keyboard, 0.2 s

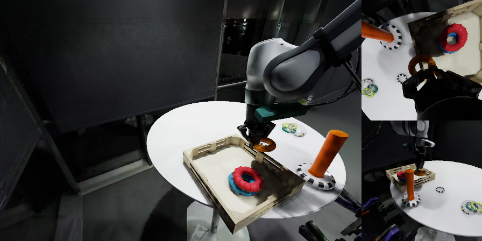R 264 350 434, 7 99 -8, -99 6 -15, 15. Camera 445, -2 48 88, 100 4 0

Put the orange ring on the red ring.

> a14 r2 s14 i1 e2 x15
